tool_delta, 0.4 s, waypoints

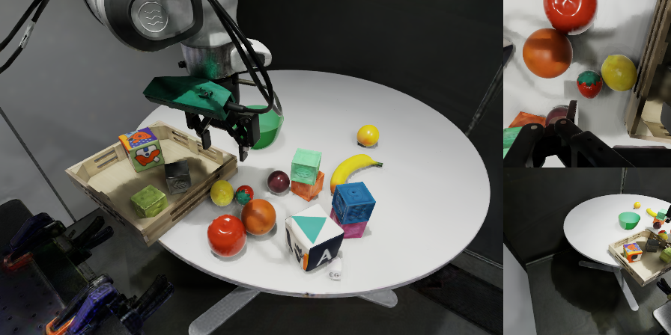R -62 340 449, 1 100 2, -88 0 48, 81. Camera 487, -2 65 76, 100 3 0

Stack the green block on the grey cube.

R402375508500502485499
